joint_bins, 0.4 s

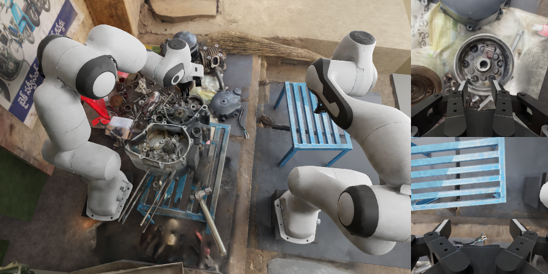R joints 1 -40 0 -153 1 112 45, 333 -391 318, 0 1 -100, -100 -1 0, 85. L joints -11 14 -20 -136 -1 149 8, 429 125 106, -4 -8 -100, -99 -12 5, 36. Camera -282 -17 1219, 42 3 -91, 11 -99 2

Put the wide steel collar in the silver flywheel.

128 128 128 128 128 128 128 255 144 133 126 120 98 142 139 109
